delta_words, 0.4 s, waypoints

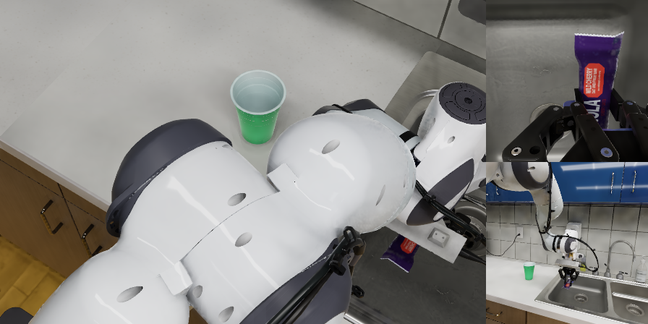R 264 1075 535, 0 100 0, -85 0 53, 34. Camera 1127, 0 85 52, 100 0 0

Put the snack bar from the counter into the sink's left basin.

R right 57 down 70 near 9 ccw 1 close 34
